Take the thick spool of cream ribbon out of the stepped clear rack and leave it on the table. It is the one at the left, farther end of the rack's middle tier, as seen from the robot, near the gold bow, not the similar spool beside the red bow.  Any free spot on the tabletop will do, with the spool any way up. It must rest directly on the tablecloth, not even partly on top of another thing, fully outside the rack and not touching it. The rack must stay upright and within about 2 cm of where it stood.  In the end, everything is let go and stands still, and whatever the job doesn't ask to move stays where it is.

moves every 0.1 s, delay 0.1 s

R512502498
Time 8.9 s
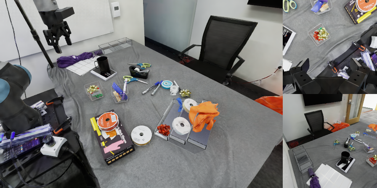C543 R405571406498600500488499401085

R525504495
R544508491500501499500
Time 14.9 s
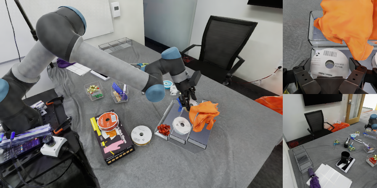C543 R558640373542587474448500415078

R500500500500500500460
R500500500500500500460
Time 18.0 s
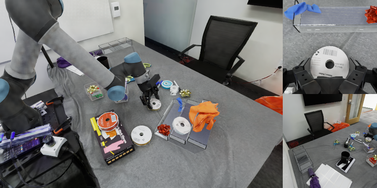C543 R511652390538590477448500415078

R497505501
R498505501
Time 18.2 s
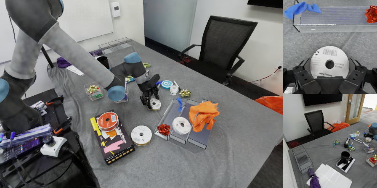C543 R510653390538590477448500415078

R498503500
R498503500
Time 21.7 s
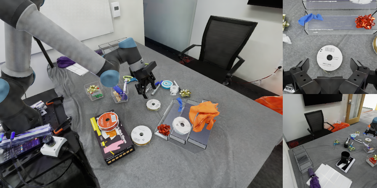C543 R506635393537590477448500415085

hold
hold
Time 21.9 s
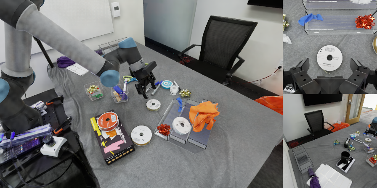C543 R506635393537590477448500415085

hold
hold
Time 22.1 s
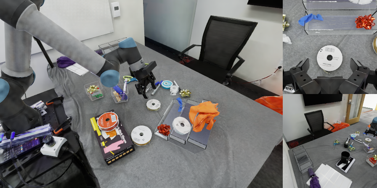C543 R506635393537590477448500415085

hold
hold
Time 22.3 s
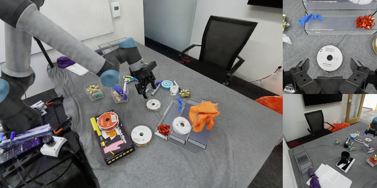C543 R506635393538590477448500415085

hold
hold
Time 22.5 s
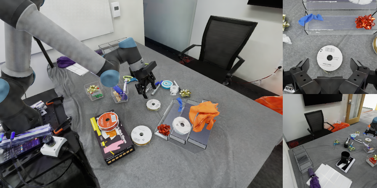C543 R506635393538590477448500415085

done
